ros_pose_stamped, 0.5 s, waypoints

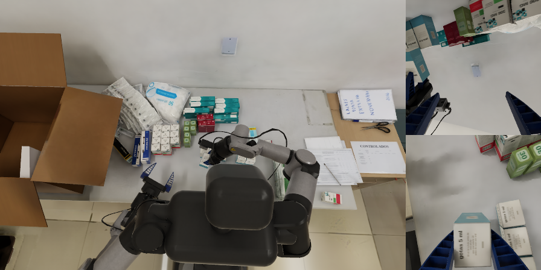R 322 46 153, -3 50 -86, 95 -26 -18, 41. L 250 265 187, 91 -38 -15, 41 89 20, 96. Camera -16 45 1218, 41 2 -91, 3 -100 -1
right_pose: {position: {x: 0.3216, y: 0.0458, z: 0.1526}, orientation: {x: -0.780, y: -0.569, z: -0.143, w: 0.219}}
right_gripper: {position: 0.0411}
left_pose: {position: {x: 0.2498, y: 0.2650, z: 0.1871}, orientation: {x: 0.225, y: 0.724, z: -0.061, w: 0.649}}
left_gripper: {position: 0.0958}

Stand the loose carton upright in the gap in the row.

right_pose: {position: {x: 0.3089, y: -0.0703, z: 0.1148}, orientation: {x: -0.752, y: -0.630, z: -0.138, w: 0.137}}
right_gripper: {position: 0.0351}
left_pose: {position: {x: 0.2497, y: 0.2651, z: 0.1870}, orientation: {x: 0.224, y: 0.725, z: -0.062, w: 0.648}}
left_gripper: {position: 0.0960}
